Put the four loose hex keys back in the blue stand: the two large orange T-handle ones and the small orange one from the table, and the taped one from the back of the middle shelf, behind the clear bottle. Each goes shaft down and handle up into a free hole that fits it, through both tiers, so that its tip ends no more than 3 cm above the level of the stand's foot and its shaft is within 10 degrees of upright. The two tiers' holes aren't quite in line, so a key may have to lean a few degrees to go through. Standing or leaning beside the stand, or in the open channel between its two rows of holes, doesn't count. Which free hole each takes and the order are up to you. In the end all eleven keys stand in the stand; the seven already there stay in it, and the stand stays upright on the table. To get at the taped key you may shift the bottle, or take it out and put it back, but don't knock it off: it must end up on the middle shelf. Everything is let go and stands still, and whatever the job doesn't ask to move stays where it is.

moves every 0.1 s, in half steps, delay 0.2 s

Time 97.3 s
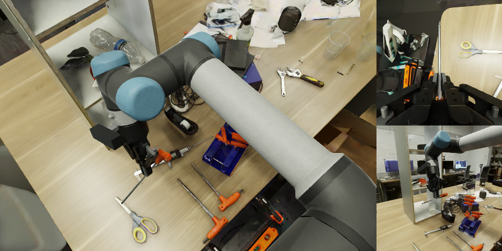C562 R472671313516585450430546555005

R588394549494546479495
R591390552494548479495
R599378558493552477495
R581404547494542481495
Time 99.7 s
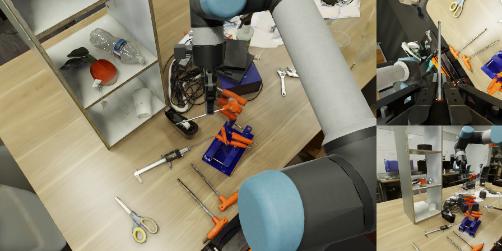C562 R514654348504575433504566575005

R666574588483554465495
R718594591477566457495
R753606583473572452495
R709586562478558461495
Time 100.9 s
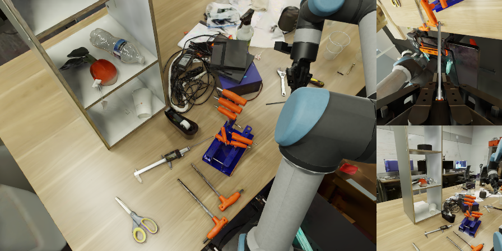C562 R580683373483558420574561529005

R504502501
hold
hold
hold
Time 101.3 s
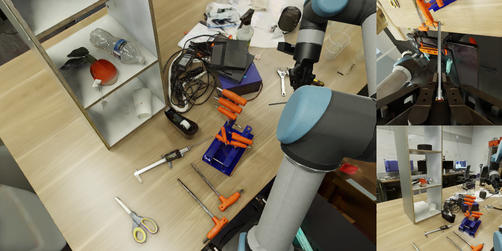C562 R582684373482558420575561527005

hold
R496502499
R487510500496508495495
R472522498493520490495
R455538495485534484495
R437554492478548475495
R422566490470558469495
R411574487462566463495
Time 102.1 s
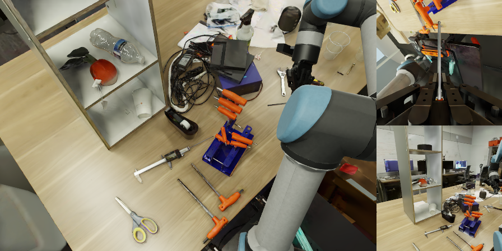C562 R580686373479556420579558520005

R402578488454572458495
R395580486449576455495
R393580486442576453495
R394578488440574453495
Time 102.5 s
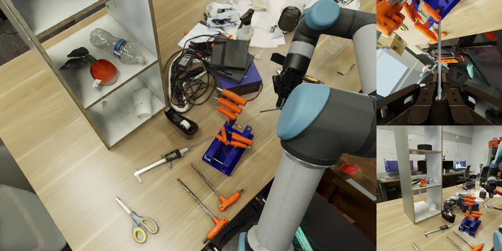C562 R571694371465549420588547490005

R398572489438568454495
R407564490439562458495
R418556491443554465495
R433546493451542471495
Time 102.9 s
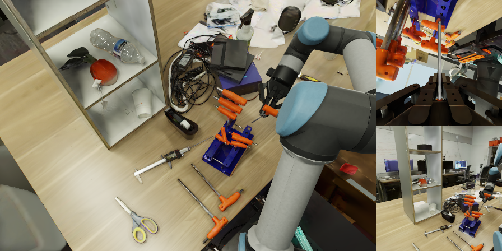C562 R559703370448538423586522453005

R450534494465532479495
R465522496477520486495
R478514496487510491495
R486508496493506496495
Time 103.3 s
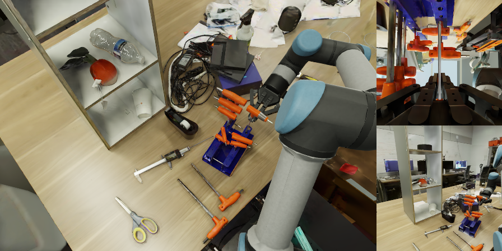C562 R551709370438530427576500435005

R491504497
R493504496
R493502498
R495502497
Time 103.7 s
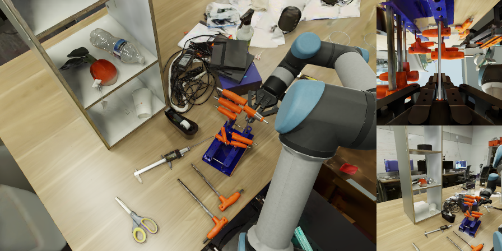C562 R549710369436529428574495433005

R496502499
hold
hold
hold
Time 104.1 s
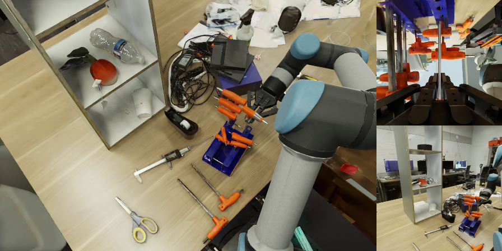C562 R549710369436528428573495432005

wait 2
R506500500497498505495
R516506506491496519495
R530512510482496537495
R545516518474496554495
R553518522470498561495
R548516521473500554495
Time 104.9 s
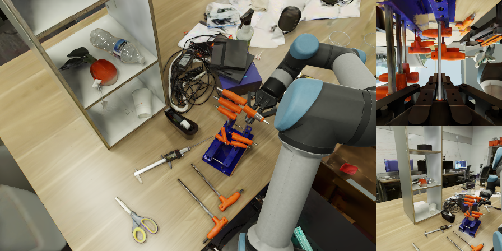C562 R549711369436521427575497434005

R536510516481502539495
R524506511489502524495
R517502507493502512495
R512500505498502507495
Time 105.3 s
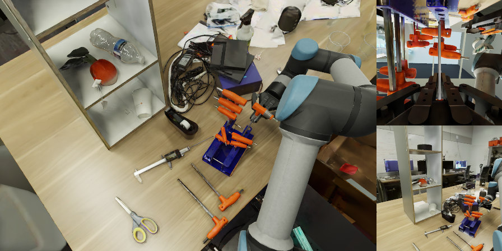C562 R554713372434498425575507434005

R509500502
R507500502
R506498500
R504498501
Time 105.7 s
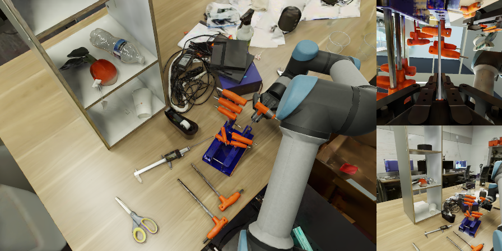C562 R555713372433494426574509433005

hold
hold
hold
hold
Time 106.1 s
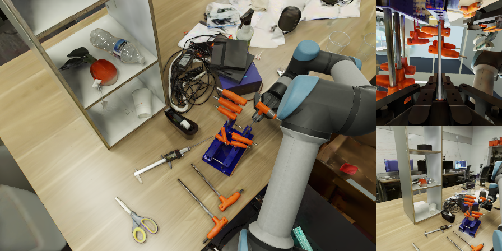C562 R556713372433494426574509433005

hold
R498502501
R498504499
R496506499
R496508499
R495508497
R495508497
R495510497
R493510498
R493512498
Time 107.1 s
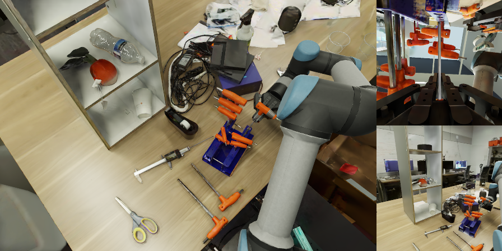C562 R556714372433494426574509433005

R493510496
R493508498
R495508497
R495506497
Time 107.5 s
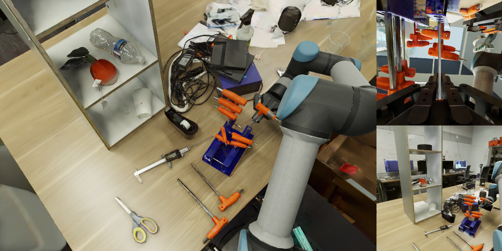C562 R556715372433495426574509433005

R495506497
R495504497
R496502499
hold
hold
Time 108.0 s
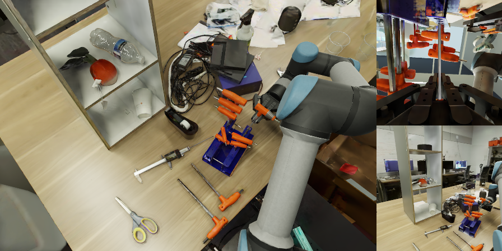C562 R556715372433494426574509433005

hold
R498498499502500493495
R495498497505500488495
R493498496507500483495
R490496495511502480495
R488494493512502478495
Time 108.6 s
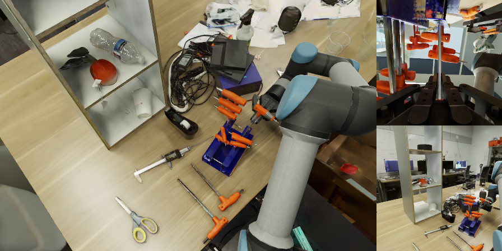C562 R555716372433496426574508433005

R486494494513502475495
R483494493513500475495
R483494493513500475495
R483496493513500475495
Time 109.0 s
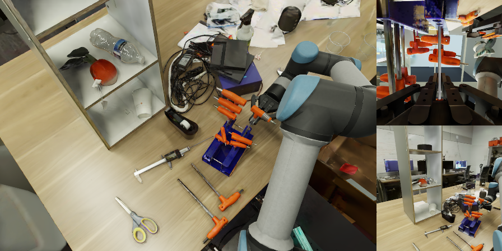C562 R553716371433504426574504433005

R483496493514500477495
R483498493512500478495
R485500492512500478495
R485506492512500478495
